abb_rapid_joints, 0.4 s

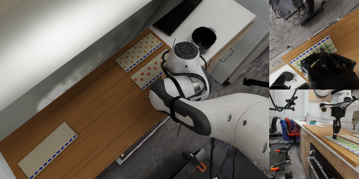R joints 0 3 -21 -135 4 138 10, 472 -177 61, 2 3 -100, 55 83 3, 0. Camera 325 141 907, 28 -26 -93, -68 -73 0
MoveAbsJ [0.2,2.7,-21.4,-135.5,3.8,138.4,9.8], vmax, fine, tool0;
g_MoveTo 0.4;

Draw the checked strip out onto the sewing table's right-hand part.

MoveAbsJ [0.5,2.9,-21.7,-135.2,3.8,138.4,9.8], vmax, fine, tool0;
g_MoveTo 0.0;
